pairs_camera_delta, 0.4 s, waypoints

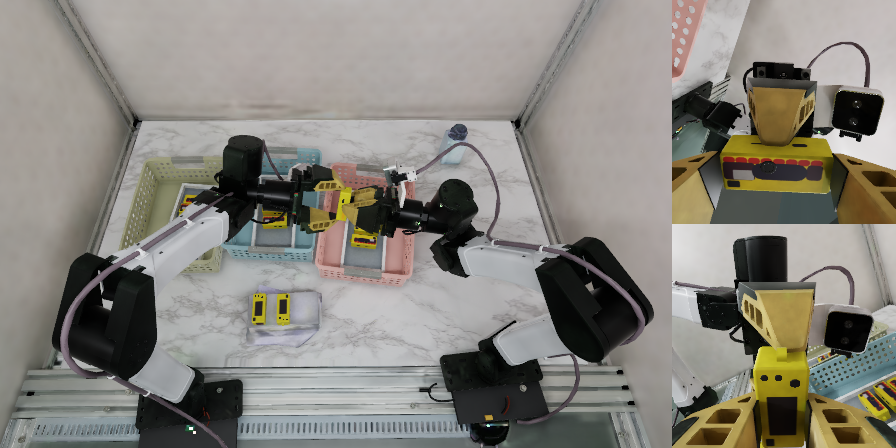R 21 -35 727, -99 -15 -1, 7 -55 84, 25. L 4 -40 728, 99 9 14, 16 -83 -53, 60. Camera 856, 1 -51 -86

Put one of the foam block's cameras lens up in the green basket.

R: position x=-1 y=-1 z=+0 rotation rx=-0.2 ry=+0.7 rz=+0.5 grip=+26 | L: position x=+0 y=+0 z=+0 rotation rx=+0.2 ry=-0.1 rz=+0.1 grip=-9
